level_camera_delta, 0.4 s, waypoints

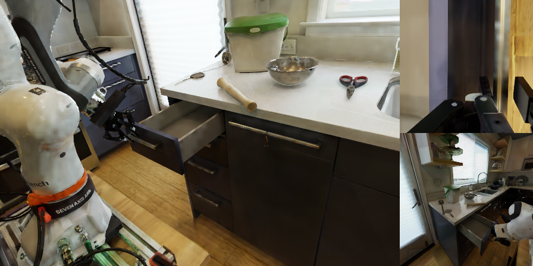R -316 443 782, 48 86 16, -58 45 -68, 26. Camera 374, -7 51 86, 99 13 0

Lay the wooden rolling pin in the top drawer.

R501498499500500500499
